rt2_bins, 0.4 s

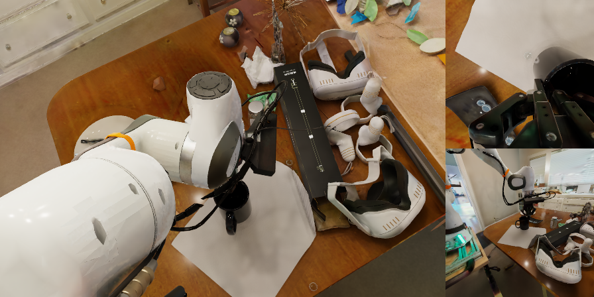R 487 -284 124, -1 -1 -100, -91 42 0, 7. Camera 128 -244 866, 52 -5 -85, -32 -94 -13

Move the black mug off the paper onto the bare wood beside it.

0 117 209 128 128 128 128 255
